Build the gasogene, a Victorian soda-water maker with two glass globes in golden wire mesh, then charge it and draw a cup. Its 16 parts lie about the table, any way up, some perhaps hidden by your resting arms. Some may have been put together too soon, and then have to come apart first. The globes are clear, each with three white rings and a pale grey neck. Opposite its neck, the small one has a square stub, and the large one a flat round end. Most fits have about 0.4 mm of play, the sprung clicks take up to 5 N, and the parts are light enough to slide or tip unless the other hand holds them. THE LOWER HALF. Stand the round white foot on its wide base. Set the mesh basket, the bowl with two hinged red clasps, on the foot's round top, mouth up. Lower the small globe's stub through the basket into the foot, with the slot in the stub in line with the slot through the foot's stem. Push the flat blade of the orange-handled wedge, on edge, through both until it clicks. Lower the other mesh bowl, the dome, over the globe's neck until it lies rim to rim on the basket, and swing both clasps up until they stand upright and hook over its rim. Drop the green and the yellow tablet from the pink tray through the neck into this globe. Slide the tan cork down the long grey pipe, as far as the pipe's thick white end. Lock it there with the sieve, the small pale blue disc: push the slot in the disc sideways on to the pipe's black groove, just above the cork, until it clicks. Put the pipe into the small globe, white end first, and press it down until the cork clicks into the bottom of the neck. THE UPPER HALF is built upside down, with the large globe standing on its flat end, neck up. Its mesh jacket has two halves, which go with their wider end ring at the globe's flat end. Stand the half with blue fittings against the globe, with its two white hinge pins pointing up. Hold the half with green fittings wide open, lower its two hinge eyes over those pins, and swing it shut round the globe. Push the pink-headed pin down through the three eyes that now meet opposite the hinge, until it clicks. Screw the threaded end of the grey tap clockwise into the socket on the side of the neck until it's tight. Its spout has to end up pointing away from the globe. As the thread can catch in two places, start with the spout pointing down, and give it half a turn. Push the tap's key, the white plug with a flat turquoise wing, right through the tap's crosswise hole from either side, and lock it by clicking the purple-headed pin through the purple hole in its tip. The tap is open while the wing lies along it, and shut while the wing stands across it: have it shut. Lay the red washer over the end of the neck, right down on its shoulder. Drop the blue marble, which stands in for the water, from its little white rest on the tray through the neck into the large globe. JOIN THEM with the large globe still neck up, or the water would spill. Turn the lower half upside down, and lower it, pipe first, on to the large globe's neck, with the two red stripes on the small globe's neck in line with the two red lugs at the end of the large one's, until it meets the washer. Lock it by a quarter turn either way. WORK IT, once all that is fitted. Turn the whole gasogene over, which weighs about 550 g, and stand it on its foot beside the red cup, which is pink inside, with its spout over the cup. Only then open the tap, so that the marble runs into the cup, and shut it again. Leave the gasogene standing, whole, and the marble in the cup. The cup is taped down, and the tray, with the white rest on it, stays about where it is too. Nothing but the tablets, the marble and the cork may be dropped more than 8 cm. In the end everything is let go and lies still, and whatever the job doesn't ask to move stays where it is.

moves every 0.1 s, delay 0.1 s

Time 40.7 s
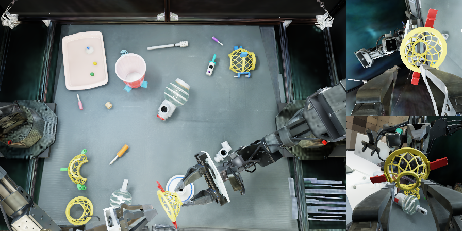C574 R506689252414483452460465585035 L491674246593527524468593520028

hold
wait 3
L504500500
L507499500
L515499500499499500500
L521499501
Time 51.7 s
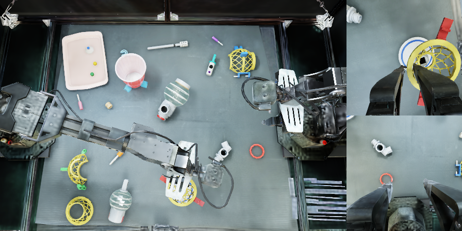C574 R562678305467594503500496600045 L509712266523595480475486404007

L497505504
L497504503
L497503503
L496504503
L498502503
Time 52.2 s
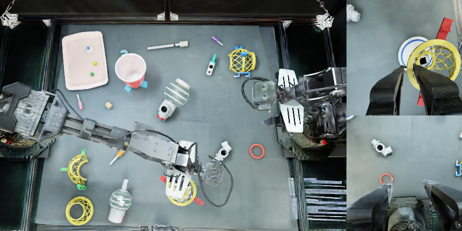C574 R562678305467594503500496600045 L508714267522595479476484404007

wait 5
L500499500
L500499500
L500501500
L501501500
L501501500
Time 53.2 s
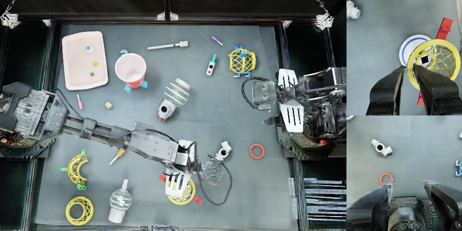C574 R562678306467594503500496600045 L508715267521595479476484404007

L500502500
L500504500
L500504500
L500504500
L500504499
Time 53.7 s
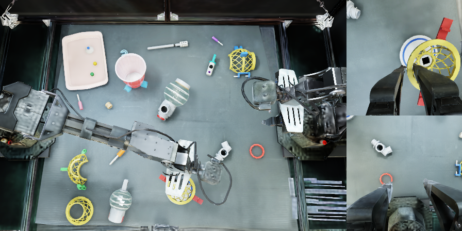C574 R562678306467594503500496600045 L508716267522595479477484404007

L500504499
L500504500
L500503500
L500503500
L500503500
L500503500
L500503500
L500502500
L500502500
L500502500
L500502500
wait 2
L500501500500500501517
L500501500500500500517
